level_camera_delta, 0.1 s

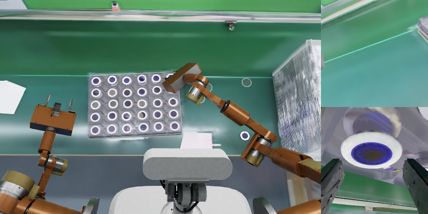R 68 1164 540, -37 82 44, -76 0 -65, 42. L -406 1095 393, 0 36 93, 94 33 -13, 84. Camera 1214, 2 95 32, 100 -2 0

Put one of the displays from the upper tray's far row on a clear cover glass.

R499503501499500500499 L499498501500500500500
